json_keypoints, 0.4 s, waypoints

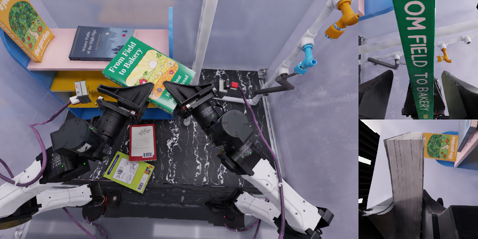R 255 -12 513, 77 60 21, 15 15 -98, 23. L 236 45 511, 94 -34 8, -15 -19 97, 68. Camera -28 -41 903, 44 0 -90, 4 -100 2
{"right": {"points": [162.3, -84.5, 487.7, 251.6, -15.2, 533.4, 257.8, -8.8, 491.7]}, "left": {"points": [123.8, 86.4, 501.6, 229.6, 37.1, 553.3, 242.6, 53.4, 468.3]}}

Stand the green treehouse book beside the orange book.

{"right": {"points": [163.0, -85.4, 487.9, 253.3, -13.5, 522.3, 256.2, -10.5, 502.8]}, "left": {"points": [129.8, 82.1, 506.6, 240.4, 39.2, 527.6, 243.4, 42.1, 508.0]}}
